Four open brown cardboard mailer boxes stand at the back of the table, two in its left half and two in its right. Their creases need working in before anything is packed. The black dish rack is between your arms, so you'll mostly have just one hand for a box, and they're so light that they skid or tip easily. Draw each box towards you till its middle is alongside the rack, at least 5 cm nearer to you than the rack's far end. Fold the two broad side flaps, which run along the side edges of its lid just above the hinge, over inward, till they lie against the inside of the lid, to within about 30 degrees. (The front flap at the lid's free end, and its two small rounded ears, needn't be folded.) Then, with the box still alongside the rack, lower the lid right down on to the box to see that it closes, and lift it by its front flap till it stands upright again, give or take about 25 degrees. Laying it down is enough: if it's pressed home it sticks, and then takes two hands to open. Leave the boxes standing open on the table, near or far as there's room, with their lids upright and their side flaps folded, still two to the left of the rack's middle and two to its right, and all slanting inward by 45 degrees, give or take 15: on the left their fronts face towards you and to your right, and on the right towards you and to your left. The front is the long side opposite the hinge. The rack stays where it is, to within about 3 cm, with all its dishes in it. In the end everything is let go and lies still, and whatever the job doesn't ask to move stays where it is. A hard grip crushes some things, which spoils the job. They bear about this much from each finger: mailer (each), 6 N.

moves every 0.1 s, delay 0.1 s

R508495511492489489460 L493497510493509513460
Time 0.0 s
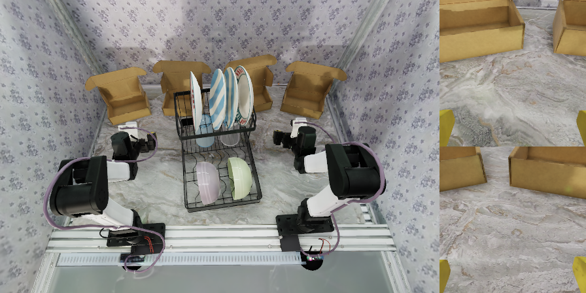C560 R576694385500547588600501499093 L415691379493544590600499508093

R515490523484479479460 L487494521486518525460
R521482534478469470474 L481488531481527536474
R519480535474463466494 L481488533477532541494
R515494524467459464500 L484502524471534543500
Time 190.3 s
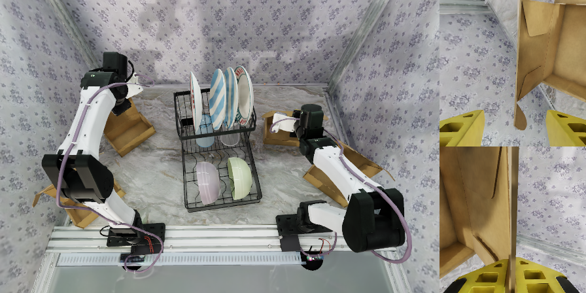C560 R574659386509548587503412548002 L404645383451575544554566448045

R500462484481498503500
R500465477481498503500
R501467475481499503500
R502477478482505503500
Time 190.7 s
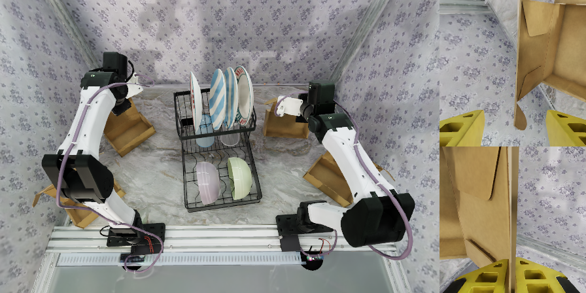C560 R573644385508555583503416555002 L404645383451575544554566448045

R504487482484511504500
R506500487486518504500
R508506492489524503500
R510505495492528503500
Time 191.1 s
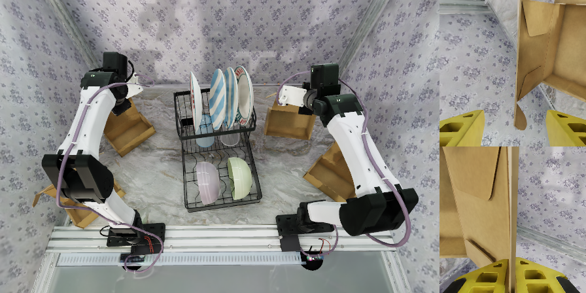C560 R573638384513564576510423563002 L404645383451575544554566448045

R514501497495530502500
R517496498496532501500
R517495498497533501500
R517495498497533501500
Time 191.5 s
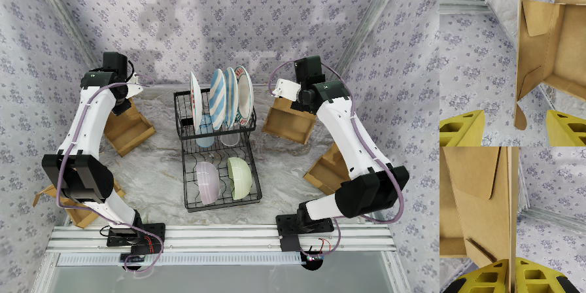C560 R574639387529568567527427563002 L404645383451575544554566448045

R517497495497533500500
R515497491497524499500
R513498487497516499500
R512497484497510498500
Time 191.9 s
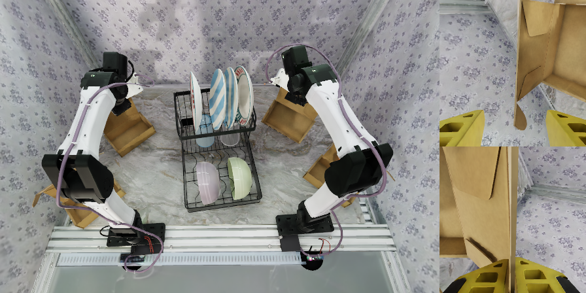C560 R575640390544570557544428554002 L404645383451575544554566448045

R510495487497507498500
R508494489498505498500
R507494491498504498500
R506497492498503498500
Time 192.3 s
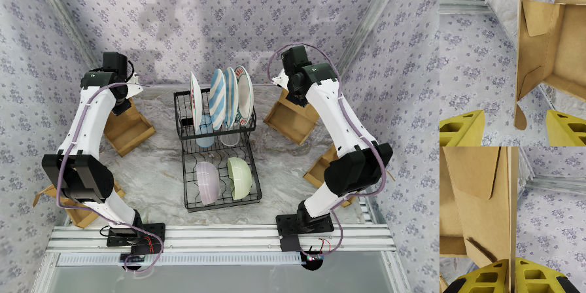C560 R577639389547570555546428552002 L404645383451575544554566448045

R504499493498502498500
R503500496
R501500498
hold
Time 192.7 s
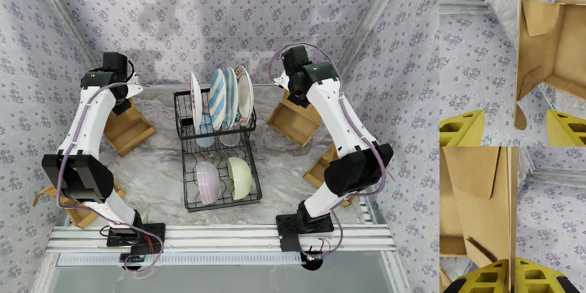C560 R578638387549570553546428553002 L404645383451575544554566448045

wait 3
R498505503502499501500
R497510506503499501500
R496518505503499501500
R496523503502499502500
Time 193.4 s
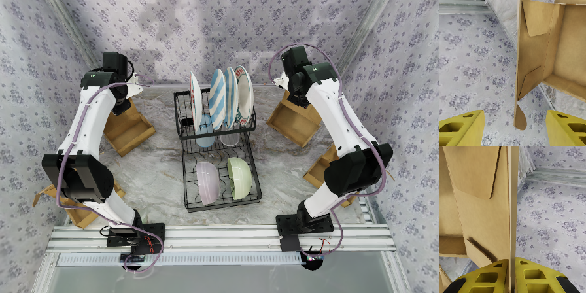C560 R578640387549570552546428553002 L404645383451575544554566448045

R500519506502498503500
R505511511503499504500
R511507518504498505500
R515511523503498505500
